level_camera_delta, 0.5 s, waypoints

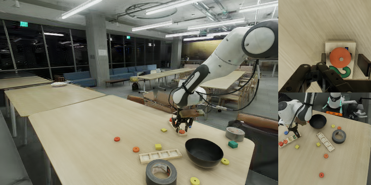R 274 483 794, 0 100 1, -99 0 -14, 56. Camera 508, 0 26 96, 100 1 0

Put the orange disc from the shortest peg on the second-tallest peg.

R500500500500500500464
